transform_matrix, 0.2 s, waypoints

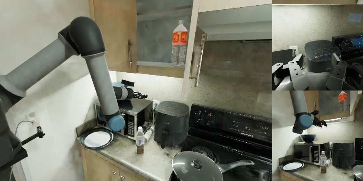R 683 -204 483, 91 -31 -28, -32 -95 0, 62. Camera -77 -604 788, 82 48 -30, 51 -86 0
matrix: 0.268 -0.318 0.910 0.683 -0.087 -0.948 -0.306 -0.204 0.960 0.003 -0.281 0.483; gripper: 0.062

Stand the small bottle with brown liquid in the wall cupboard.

matrix: 0.289 -0.299 0.910 0.664 -0.090 -0.954 -0.285 -0.193 0.953 0.001 -0.302 0.408
